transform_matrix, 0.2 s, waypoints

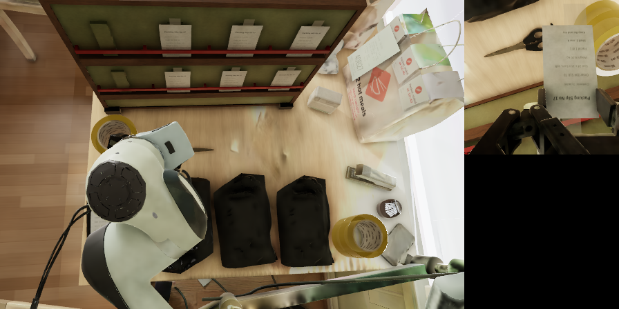R 662 2 204, 43 7 -90, 9 99 12, 56. Camera 469 -108 899, 28 -9 -96, 14 -98 13
matrix: -0.896 0.090 0.434 0.662 0.131 0.989 0.065 0.002 -0.423 0.115 -0.899 0.204; gripper: 0.056

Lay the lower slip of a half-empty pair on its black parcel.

matrix: -0.994 -0.102 -0.042 0.577 -0.102 0.995 -0.001 0.030 0.042 0.003 -0.999 0.104; gripper: 0.043
